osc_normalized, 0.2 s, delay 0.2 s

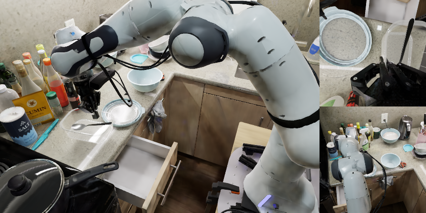R 676 8 79, -21 10 -97, -18 97 14, 7. Camera 167 482 674, 32 -69 -65, -91 -42 0

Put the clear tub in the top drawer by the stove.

[-0.124, 0.026, 0.004, 0.010, 0.007, -0.215, 0.99]
